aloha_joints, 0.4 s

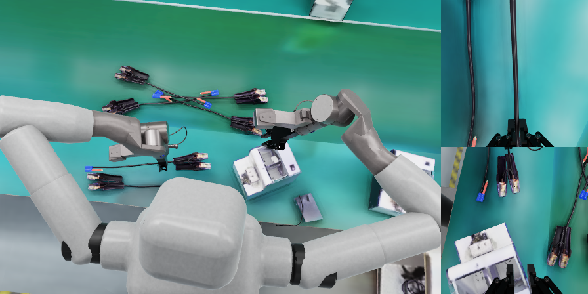R joints 103 68 -103 -113 40 28 66, 340 -150 217, -6 50 -86, 99 12 1, 17. L joints -111 38 132 -121 94 -57 3, 282 159 68, 2 2 -100, 98 20 2, 5. Camera -16 -40 1217, 31 2 -95, 10 -99 1
[-1.933, 0.657, 2.310, -2.115, 1.649, -0.995, 0.050, 0.08, 1.794, 1.192, -1.794, -1.978, 0.705, 0.491, 1.153, 0.25]

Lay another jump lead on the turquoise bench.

[-1.899, 0.602, 2.367, -2.121, 1.809, -0.914, 0.125, 0.00, 1.794, 1.192, -1.794, -1.978, 0.705, 0.491, 1.153, 0.25]
